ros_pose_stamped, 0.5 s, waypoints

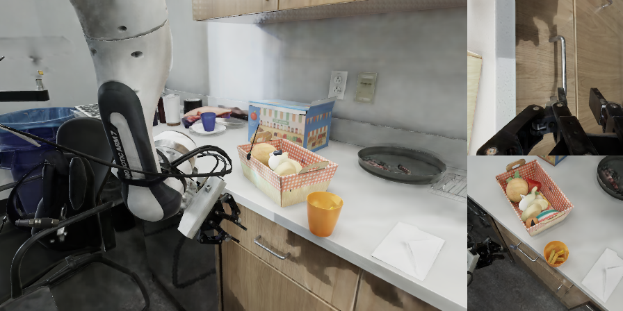R 585 80 147, 62 -38 -69, -73 3 -68, 31. Camera 170 -347 589, 64 68 -36, 72 -69 -1
pose: {position: {x: 0.5853, y: 0.0796, z: 0.1470}, orientation: {x: -0.585, y: 0.707, z: -0.375, w: 0.130}}
gripper: {position: 0.0306}

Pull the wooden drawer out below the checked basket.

pose: {position: {x: 0.6505, y: 0.0358, z: 0.0807}, orientation: {x: -0.588, y: 0.696, z: -0.389, w: 0.138}}
gripper: {position: 0.0300}
